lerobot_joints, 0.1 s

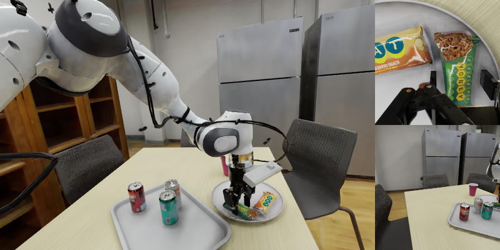R joints 3 52 -35 -101 42 139 -108, 556 -316 24, -2 0 -100, -78 62 1, 60. Camera -16 -340 474, 92 30 -23, 29 -95 -10
{"j1.pos": 3.1, "j2.pos": 52.3, "j3.pos": -34.8, "j4.pos": -101.0, "j5.pos": 41.8, "j6.pos": 139.1, "j7.pos": -107.7, "grip.pos": 68}

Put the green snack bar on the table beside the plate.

{"j1.pos": 2.4, "j2.pos": 52.9, "j3.pos": -33.8, "j4.pos": -100.9, "j5.pos": 43.1, "j6.pos": 140.6, "j7.pos": -108.2, "grip.pos": 68}
